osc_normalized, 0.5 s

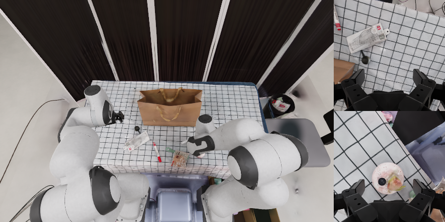R 269 -160 64, -18 -6 -98, -79 61 11, 85. L 356 375 244, 1 0 -100, -25 97 0, 85. Camera -95 27 1182, 50 3 -86, 4 -100 -1

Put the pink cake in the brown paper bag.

[-0.007, -0.004, -0.087, 0.000, 0.000, 0.000, -1.00, 0.000, 0.000, 0.000, 0.000, 0.000, 0.000, -0.99]
